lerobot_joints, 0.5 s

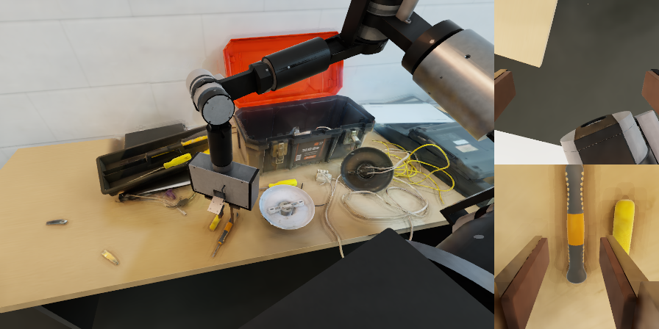R joints 18 85 -13 -92 108 79 -44, 443 -159 60, 0 0 -100, 80 60 0, 28. L joints -7 68 -55 -92 -105 148 9, 493 462 278, 0 1 -100, -100 0 0, 74. Torso joints 406. Base. Head -30 42. Camera 121 -30 539, 64 -37 -67, -50 -87 0
{"right_j1.pos": 18.2, "right_j2.pos": 84.6, "right_j3.pos": -12.6, "right_j4.pos": -92.3, "right_j5.pos": 107.9, "right_j6.pos": 78.9, "right_j7.pos": -44.0, "right_grip.pos": 38, "left_j1.pos": -7.1, "left_j2.pos": 67.8, "left_j3.pos": -55.1, "left_j4.pos": -91.9, "left_j5.pos": -105.0, "left_j6.pos": 147.5, "left_j7.pos": 8.5, "left_grip.pos": 100, "t1.pos": 406.1, "forward.pos": 0.0, "left.pos": 0.0, "turn_left.pos": 0.0, "pan.pos": -30.0, "tilt.pos": 41.9}

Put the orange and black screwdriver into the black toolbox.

{"right_j1.pos": 15.7, "right_j2.pos": 84.9, "right_j3.pos": -14.5, "right_j4.pos": -92.6, "right_j5.pos": 105.3, "right_j6.pos": 76.6, "right_j7.pos": -43.5, "right_grip.pos": 37, "left_j1.pos": -7.1, "left_j2.pos": 67.8, "left_j3.pos": -55.1, "left_j4.pos": -91.9, "left_j5.pos": -105.0, "left_j6.pos": 147.5, "left_j7.pos": 8.5, "left_grip.pos": 100, "t1.pos": 406.1, "forward.pos": 0.0, "left.pos": 0.0, "turn_left.pos": 0.0, "pan.pos": -29.8, "tilt.pos": 41.9}
